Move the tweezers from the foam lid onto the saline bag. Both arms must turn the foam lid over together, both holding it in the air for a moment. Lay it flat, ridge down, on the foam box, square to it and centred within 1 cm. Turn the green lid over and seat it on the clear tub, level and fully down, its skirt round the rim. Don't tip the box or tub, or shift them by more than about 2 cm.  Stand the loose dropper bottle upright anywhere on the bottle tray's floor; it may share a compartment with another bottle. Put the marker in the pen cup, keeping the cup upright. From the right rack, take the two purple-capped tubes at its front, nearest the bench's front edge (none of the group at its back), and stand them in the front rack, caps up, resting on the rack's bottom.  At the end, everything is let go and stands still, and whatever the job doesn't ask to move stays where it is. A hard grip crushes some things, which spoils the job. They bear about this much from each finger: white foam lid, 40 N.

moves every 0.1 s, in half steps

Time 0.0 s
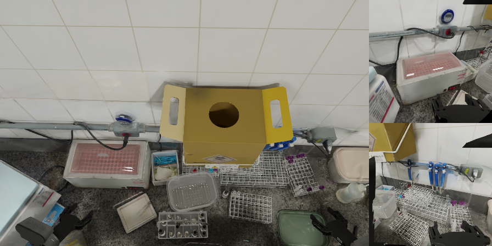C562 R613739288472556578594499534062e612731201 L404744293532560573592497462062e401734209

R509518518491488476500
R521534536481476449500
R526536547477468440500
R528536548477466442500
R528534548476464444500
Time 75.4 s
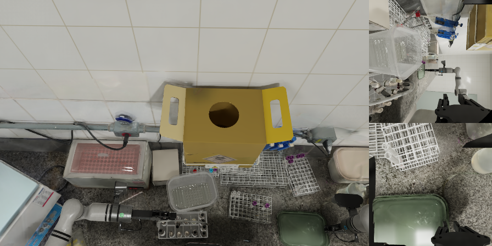C562 R646797279500600500600500492019e627710230 L487737285598517497517402499029e389717238

R501520502
R502514499
R501514498
R501508498
R501504498
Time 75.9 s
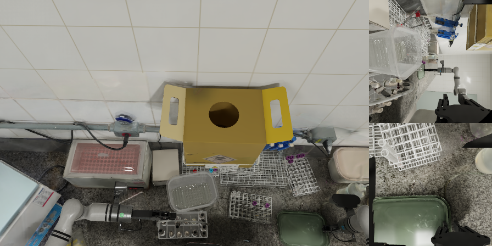C562 R646800279500600501600500492018e626712231 L487737285598517497517402499029e389717238

R503502497
R503502497
R501502498
R501502498
R501502498
R501502498
R501502498498500501491
R501502498498500501491
R501504496500500500491
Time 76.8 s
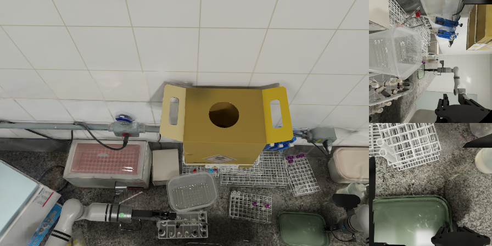C562 R646801279500600500600500492009e626712231 L487737285598517497517402499029e389717238

R501504498500500500495
R500504500500500500492
R500502500500500500496
hold
hold
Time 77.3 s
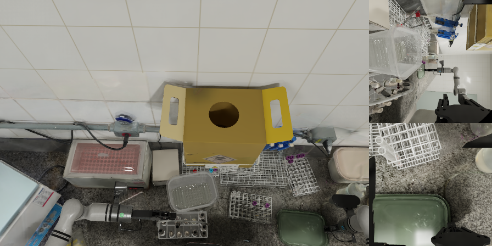C562 R646801279500600500600500492002e626711230 L487737285598517497517402499029e389717238

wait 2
R496464501
R492428500
R480404504501500502499
R466404499499498504499
R442406500500498506499
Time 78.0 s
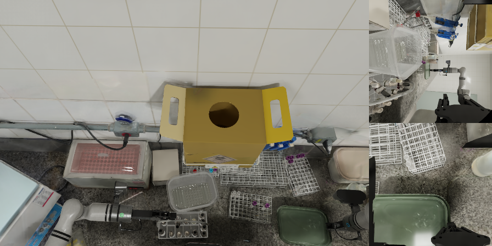C562 R639783280497600500600503492002e627703230 L487737285598517497517402499029e389717238

R425408501500498506499
R411414500500496506499
R406420500500496506499
R400428499500496506499
R397432502502496506499
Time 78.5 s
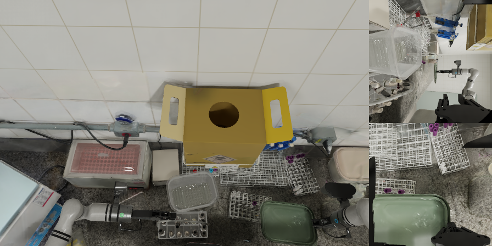C562 R615763280490600500599510493002e627693230 L487737285598517497517402499029e389717238

R393440504502496506499
R391446504502496506499
R385452504501496504499
R383456504501494504499
R381466505501494504499
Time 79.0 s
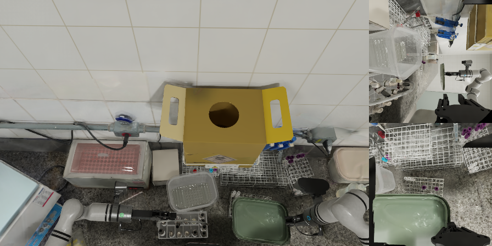C562 R586752280485599500599515493002e624685239 L487737285598517497517402499029e389717238

R379472507503496503499
R377480506503494503499
R375484507503492503499
R383492506503492503499
R391496506502494501499
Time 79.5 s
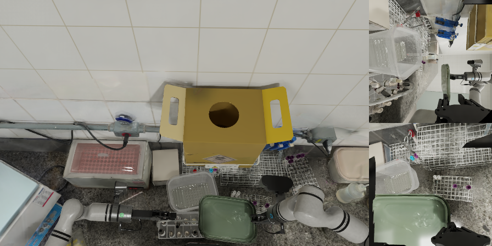C562 R556749282483599500598517494001e616680258 L487737285598517497517402499029e389717238

R424500503
R447500503502494501499
R478500502
R492498500
hold
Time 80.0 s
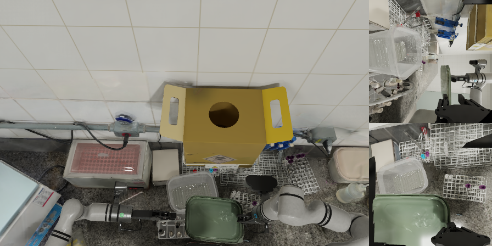C562 R547749282482598500598518496001e610679267 L487737285598517497517402499029e389718238

hold
L520504498
L541508499
L551508496498502501500
L549508498
L537506498
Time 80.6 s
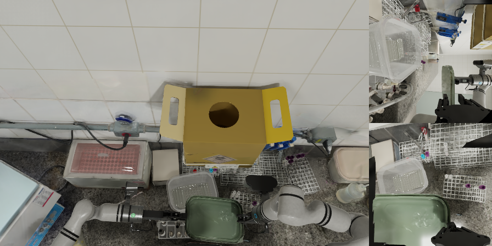C562 R547749282482598500598518496001e610679267 L497739284598518497518402500029e390720241

L525504499
L511502501500502500471
L504500499500502500471
L500500500500500500483
L501500498500500500492
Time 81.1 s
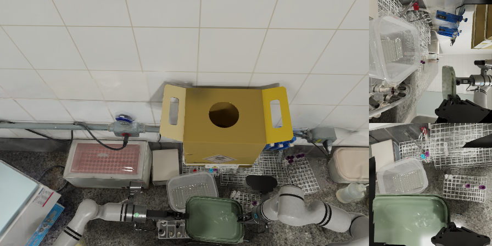C562 R547749282482598501598518496001e610679267 L499740285598518496518402500009e390721242

L501500498500500500492
L499500498500500500492
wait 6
R501498502500500500514
R502496501500500500508
R510486499500500500510
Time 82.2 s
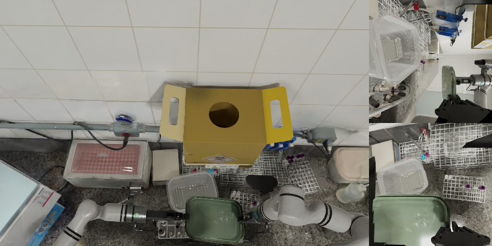C562 R547748282482598501598518496010e610679266 L499740284598518496518402500009e390721242

R518478497
R543480498500500500515 L499500502508502500492
R563484496500500500513 L497498505516502499492
R579496494498504499523 L496496514539504499492
R583504493498504499517 L492494517558506498492
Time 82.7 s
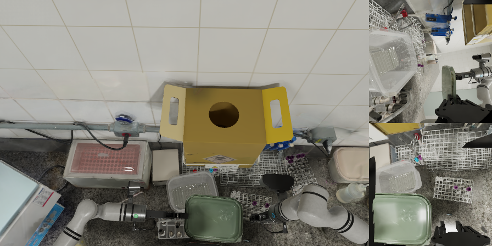C562 R560744282482598502598518498034e617678256 L498739286598518497517404478009e391723242

R565506494498504499511 L490494522572506498492
R545506496 L486494525582508497492
R520504498 L487494527585508499492
R510502497 L489494526584508501492
L488496524584508501492
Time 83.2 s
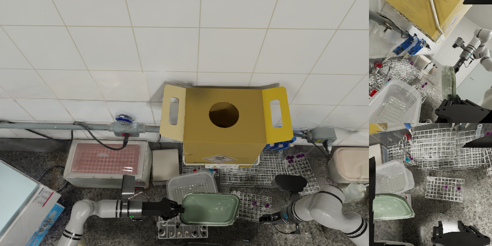C562 R568745281483598501598517496040e620679249 L495737292598518503512448415009e395731240

L486496525585508501492e531550499
L486500525584508503492e534552501
L490504524584508503492
L490506524585508505492
L489508526585508505492
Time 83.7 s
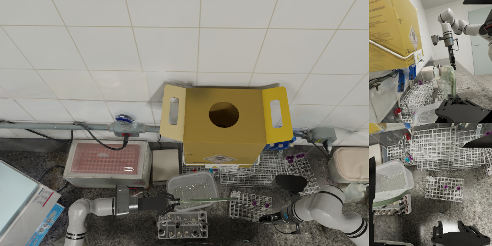C562 R568745281483599501598517496040e620679249 L491738298598517509505527404009e402742241

L489512526583508507492
L491514526583506507492
L488516524584508509492
L488520524582508510492
L487528529580506510492e539530512
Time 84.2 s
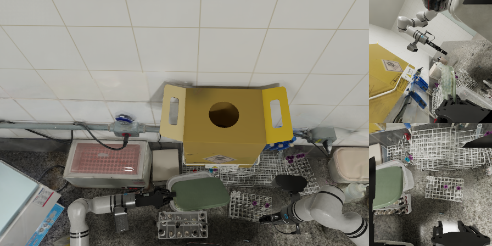C562 R568745281483598501598517496040e620679249 L487743304597516516493588453009e409748243

L488534530578506511492e539528514
L488540530563506509492
L486544531546504508492
L489536526524502504492
L493524519509502502492
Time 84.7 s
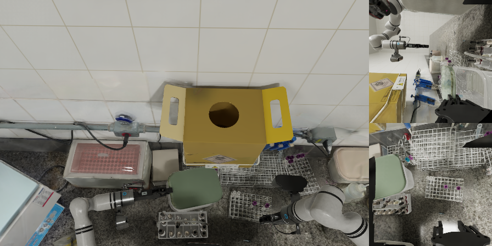C562 R568745281483598501598517496040e620679249 L483752311597516519485599496009e415752246

L496510509
L499504502
hold
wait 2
L502512499
L504524499
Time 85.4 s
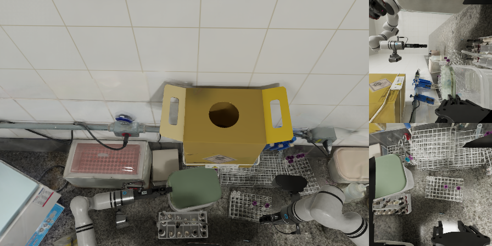C562 R568745281483598501598517496040e620679249 L483755312597516519484599497009e415752247

L503532497
L501530498
L499524498
L499518498
L499512498
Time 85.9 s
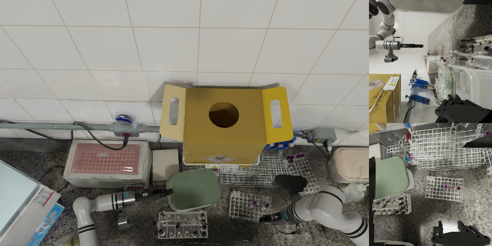C562 R568745281483598501598517496040e620679249 L483760312597516519484599497009e416753246

L498510499
L493506498
L491504496
L487504498501500496492
L487506498
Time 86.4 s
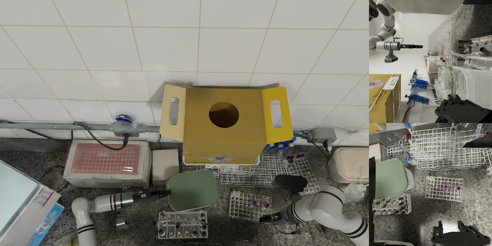C562 R568745281483598501598517496040e620679249 L481762311597515518486599497009e416753246

L489512499500498492492
L491516498503498489492
L498518499501500487492
L500514500501500489492
L502506501500500494492
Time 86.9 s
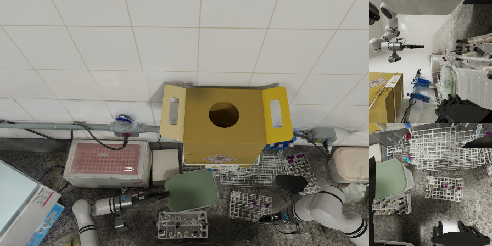C562 R568745281483598501598517496040e620679249 L479766311598507519494600499009e418754247

hold
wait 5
L499500498
L501500496
L501498496500500500514
L499496498500500500506
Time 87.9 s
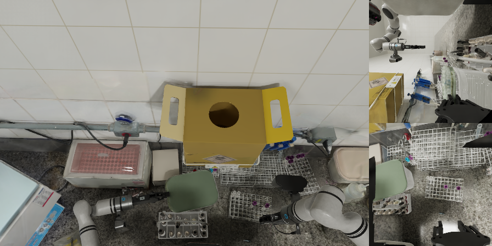C562 R568745281483598501598517496040e620679249 L480766310598506519495600498013e418754246

L498496501500500500508
L498496501
L493496498
L487498498
L480502497
